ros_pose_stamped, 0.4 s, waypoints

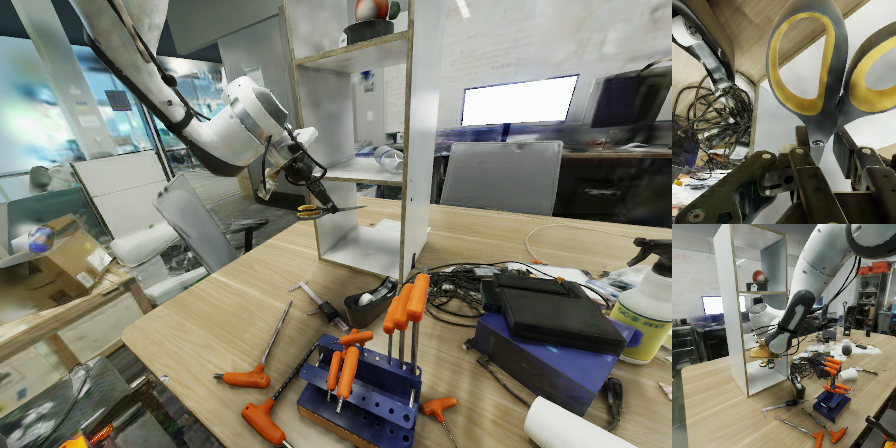R 686 81 251, 38 -35 -86, 69 73 0, 21. Camera 203 -278 479, 73 53 -42, 55 -83 -8
pose: {position: {x: 0.6857, y: 0.0812, z: 0.2513}, orientation: {x: 0.356, y: 0.895, z: -0.098, w: 0.249}}
gripper: {position: 0.0209}

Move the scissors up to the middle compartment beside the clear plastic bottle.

pose: {position: {x: 0.6565, y: 0.0938, z: 0.3540}, orientation: {x: 0.321, y: 0.910, z: -0.098, w: 0.244}}
gripper: {position: 0.0003}
